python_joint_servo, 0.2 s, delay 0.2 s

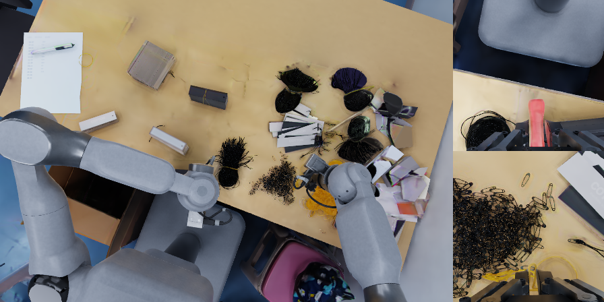R joints -108 -40 53 96 55 -24 -50, 462 -300 47, 3 16 -99, 97 -24 -1, 7. L joints 125 69 -104 -116 -23 11 73, 299 -15 109, -2 1 -100, -23 97 1, 15. Camera 337 -68 1137, 10 3 -99, 36 -93 0
right.servo_j([-1.883, -0.696, 0.929, 1.675, 0.968, -0.427, -0.871])
right.gripper.move(0.007)
left.servo_j([2.184, 1.210, -1.811, -2.024, -0.403, 0.196, 1.272])
left.gripper.move(0.015)

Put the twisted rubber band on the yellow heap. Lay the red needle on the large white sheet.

right.servo_j([-1.732, -0.540, 0.765, 1.653, 0.811, -0.301, -0.969])
right.gripper.move(0.000)
left.servo_j([2.079, 0.902, -1.674, -2.057, -0.440, 0.322, 1.294])
left.gripper.move(0.000)
